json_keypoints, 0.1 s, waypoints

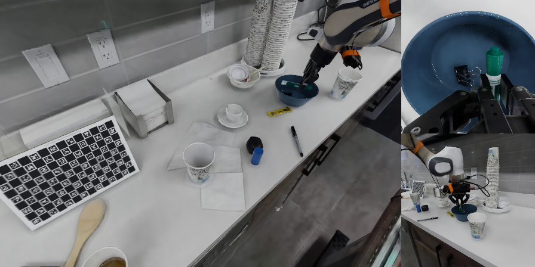R 573 -173 90, 14 9 -99, -56 83 0, 16. Camera 273 600 581, 52 -43 -74, -63 -78 1
{"arm": {"points": [556.3, -184.3, 208.5, 583.5, -188.3, 90.2, 563.2, -158.1, 90.2]}}

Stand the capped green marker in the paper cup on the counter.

{"arm": {"points": [550.7, -182.0, 255.1, 570.0, -181.1, 136.3, 558.9, -164.2, 136.3]}}
